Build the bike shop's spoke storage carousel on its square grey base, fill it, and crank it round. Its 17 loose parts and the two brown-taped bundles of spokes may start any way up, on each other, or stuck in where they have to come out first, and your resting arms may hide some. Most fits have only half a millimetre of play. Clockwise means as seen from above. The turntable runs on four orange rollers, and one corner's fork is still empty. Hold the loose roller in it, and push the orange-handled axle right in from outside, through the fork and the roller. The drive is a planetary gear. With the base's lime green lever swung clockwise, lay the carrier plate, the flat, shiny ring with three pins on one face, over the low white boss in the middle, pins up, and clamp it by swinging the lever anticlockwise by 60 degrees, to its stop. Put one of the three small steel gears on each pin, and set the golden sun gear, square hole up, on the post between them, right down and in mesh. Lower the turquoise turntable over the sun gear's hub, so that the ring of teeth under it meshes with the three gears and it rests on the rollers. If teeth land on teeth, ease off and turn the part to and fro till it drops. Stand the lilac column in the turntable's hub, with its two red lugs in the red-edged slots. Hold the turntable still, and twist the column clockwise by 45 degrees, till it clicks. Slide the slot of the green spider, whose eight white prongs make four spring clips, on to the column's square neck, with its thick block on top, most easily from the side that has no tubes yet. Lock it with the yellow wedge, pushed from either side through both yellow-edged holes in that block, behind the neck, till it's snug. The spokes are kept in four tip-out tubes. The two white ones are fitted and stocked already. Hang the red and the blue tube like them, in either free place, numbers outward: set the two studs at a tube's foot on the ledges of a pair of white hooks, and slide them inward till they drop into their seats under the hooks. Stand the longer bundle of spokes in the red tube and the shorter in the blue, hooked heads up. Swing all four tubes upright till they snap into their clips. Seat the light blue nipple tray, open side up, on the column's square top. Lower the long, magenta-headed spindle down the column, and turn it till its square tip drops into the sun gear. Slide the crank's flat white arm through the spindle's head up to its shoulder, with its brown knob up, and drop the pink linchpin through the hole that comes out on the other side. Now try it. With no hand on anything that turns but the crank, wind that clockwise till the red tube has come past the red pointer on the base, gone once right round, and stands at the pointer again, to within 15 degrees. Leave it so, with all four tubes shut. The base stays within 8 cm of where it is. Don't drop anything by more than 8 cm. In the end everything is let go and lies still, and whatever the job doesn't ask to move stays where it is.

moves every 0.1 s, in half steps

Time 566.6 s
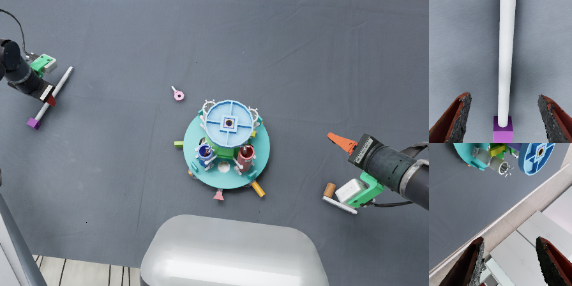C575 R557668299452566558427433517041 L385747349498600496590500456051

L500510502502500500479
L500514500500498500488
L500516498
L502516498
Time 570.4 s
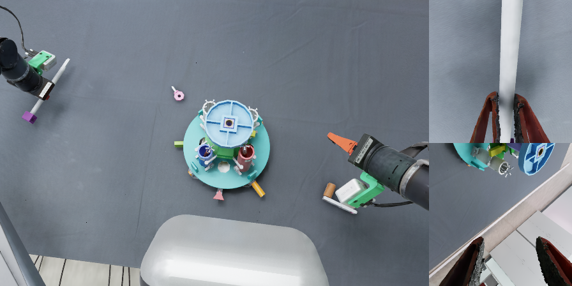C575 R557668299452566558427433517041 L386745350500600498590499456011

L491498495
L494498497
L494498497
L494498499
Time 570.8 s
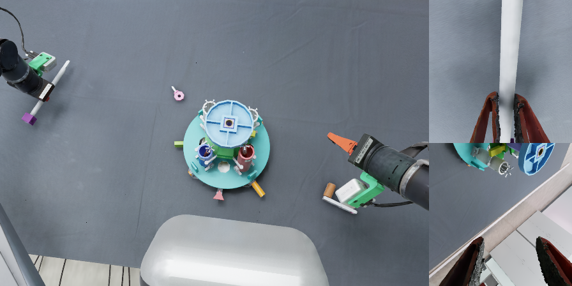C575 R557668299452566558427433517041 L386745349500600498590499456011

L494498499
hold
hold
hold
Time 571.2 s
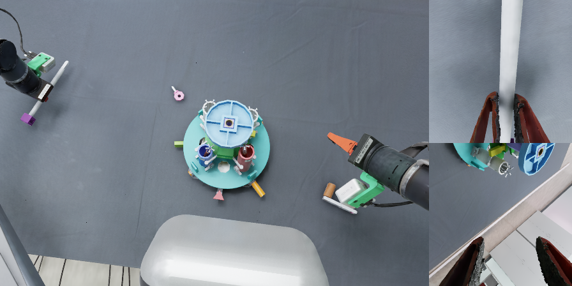C575 R557668299452566558427433517041 L385745349500600498590499456011

R492498501
R468492506
R435482510498498498500
R396474509500494496500
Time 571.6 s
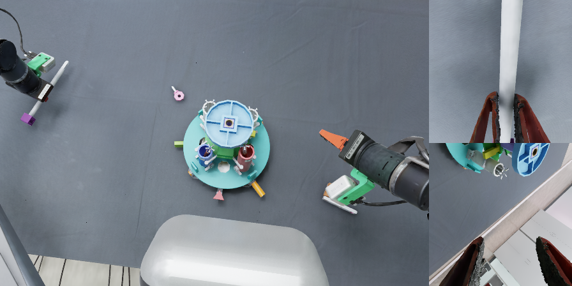C575 R551667300453567558429433521041 L385745349500600498590499456011

R370468506501492494500
R359470497503490494500
R357472487505490495500
R371478480505492495500
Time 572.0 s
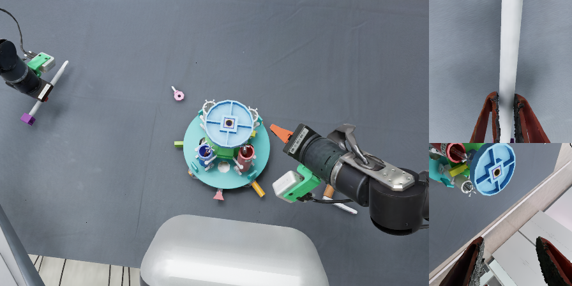C575 R528662300454567558429433521041 L385745349500600498590499456011

R392484477505492495500
R427490481506492497500
R464496488504494498500
R488498497
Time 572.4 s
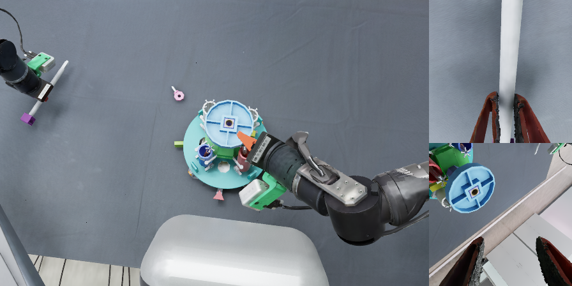C575 R517660298453567557427434517041 L385745349500600498590499456011

hold
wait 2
L504498502
L515496506502496498490
L532492512505494493490
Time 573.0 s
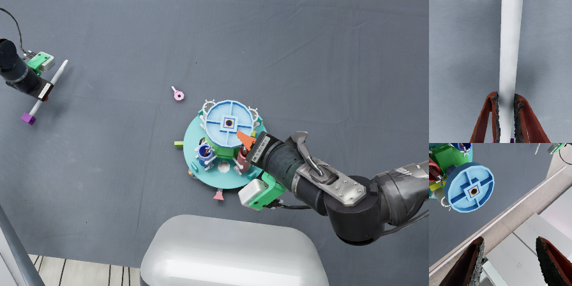C575 R517660298453567558427434517041 L386745349500600498591499458011

L553486520507492489490
L567480524506488487490
L580474529508486485490
L598468530508486481490
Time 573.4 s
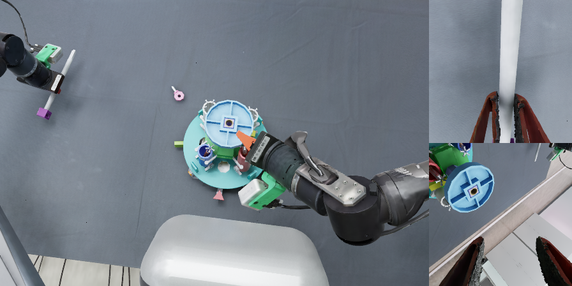C575 R516660298453567558427434517041 L397741353508600503595493468011

L615462530508484479490
L624456529505482477490
L634450522505482475490
L639444517503482471490
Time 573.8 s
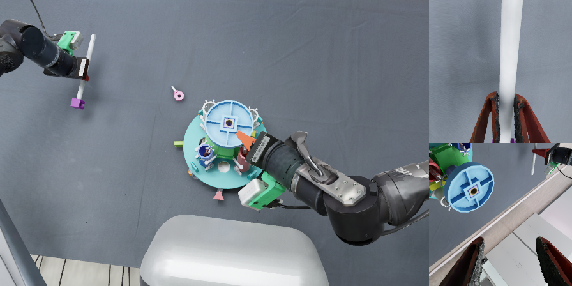C575 R516660298453567558427434517041 L419732358522597509596479483011

L644438509500482470490
L645434500496480470490
L648428490492480471490
L647424480490480469490
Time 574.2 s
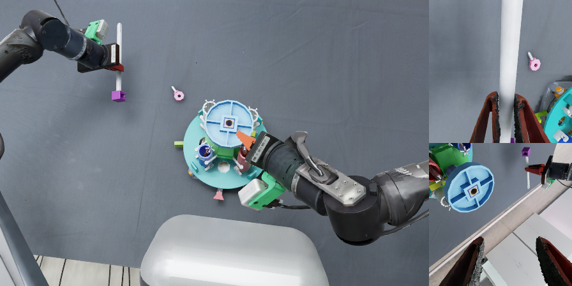C575 R516660298453567558427434517041 L446720358539591511592460502011

L643422470488482469490
L638422461484484472490
L633422452481486474490
L628422444477486475490
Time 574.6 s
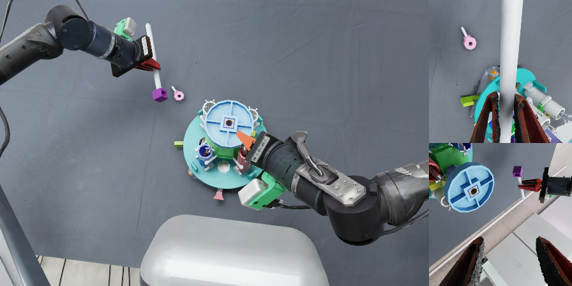C575 R516660298453567558427434517041 L470705350555584507581445522011

L619424437475488477490
L607428433475488479490
L598432428475490481490
L588438425474492483490
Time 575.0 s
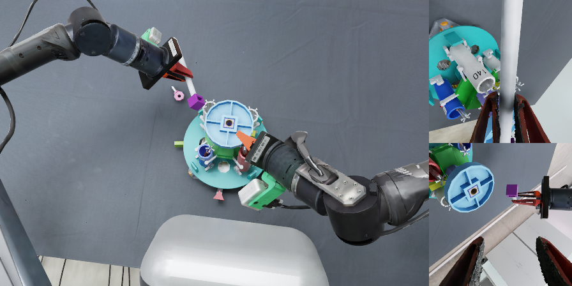C575 R516660298453567558427434517041 L487693340564577500570441540011

L578444426474494487490
L568450429474494489490
L558456432477494491490
L549462440479496494490
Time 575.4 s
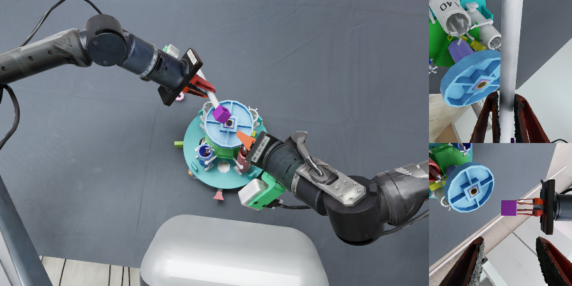C575 R516660298453567558427434517041 L500682325570571491562446556011

L540468447481498496490
L533474456485500496490
L526482465489500495490
L517488478494500497490
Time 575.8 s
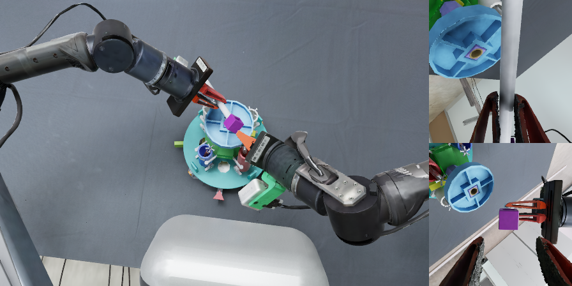C575 R516660298453567558427434517041 L505678319572568486560450562012

L512494486
L509496493
L507498493
L507498493
L507498493
L507498495
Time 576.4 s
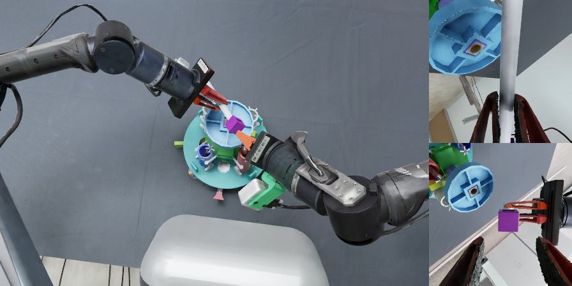C575 R516660298453567558427434517041 L506678318572568485560450562012

L505498495
L504500498
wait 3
R500502502
R498504502
R497506504
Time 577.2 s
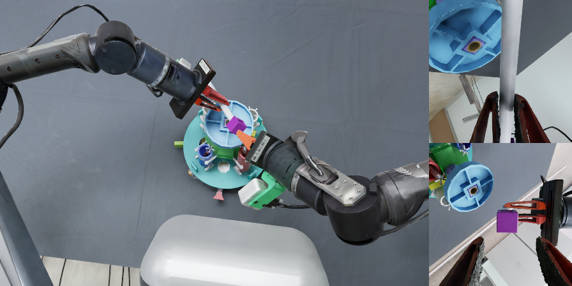C575 R516660298453566558427434517041 L506678317572567485560450562012

R495508505
R495510505
R495510505
R497506504
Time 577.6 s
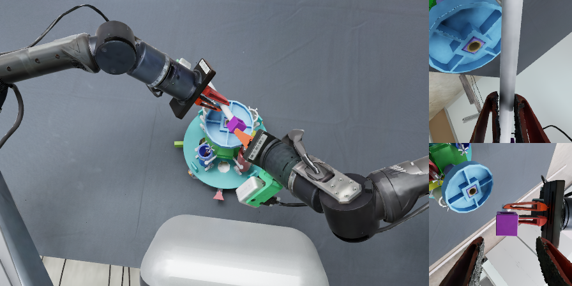C575 R516661299453566558427434517041 L506678317572567485560450562011

R498504502
hold
hold
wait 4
R497506506
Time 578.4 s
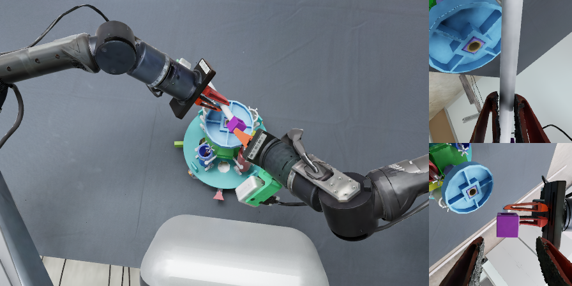C575 R515661299453567558427434517041 L506678317572567485560450562011

R494512513
R490516515
R492516513
R491514511
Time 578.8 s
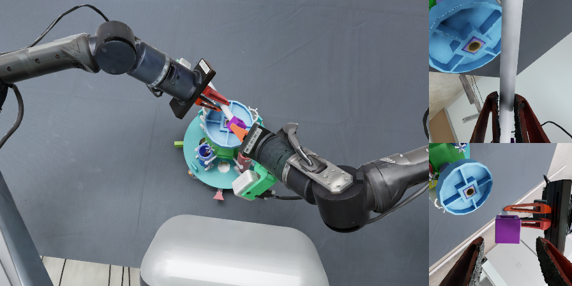C575 R514663302453566558427434517041 L506678317572567485560450562011

R495510509
R493510507
R493510507
R493510507
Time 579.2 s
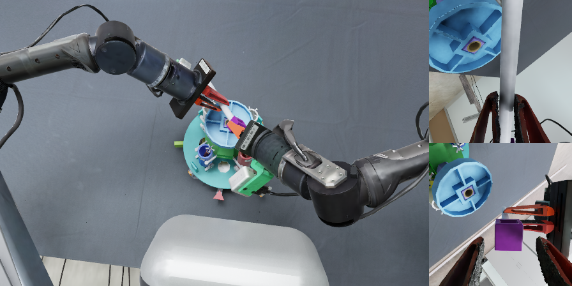C575 R513665304453566558427434517041 L506678317572567485560450562011

R495510507
R495508505
R495508505
R495506505
